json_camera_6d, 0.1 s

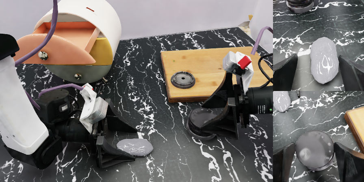R 169 56 474, -89 8 45, 30 -65 70, 69. L -14 124 480, 100 6 0, -4 68 -73, 74. Camera 433, -6 -73 -68
{"right": {"position": [0.169, 0.056, 0.474], "rotation": [-0.352, -0.757, -0.550, 0.296, -0.648, 0.702], "gripper": 0.069}, "left": {"position": [-0.014, 0.124, 0.480], "rotation": [0.042, -0.729, -0.683, -0.039, 0.682, -0.731], "gripper": 0.074}}

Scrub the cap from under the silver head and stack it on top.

{"right": {"position": [0.169, 0.056, 0.474], "rotation": [-0.352, -0.757, -0.550, 0.296, -0.648, 0.702], "gripper": 0.055}, "left": {"position": [-0.017, 0.129, 0.470], "rotation": [0.033, -0.733, -0.680, -0.083, 0.676, -0.732], "gripper": 0.074}}
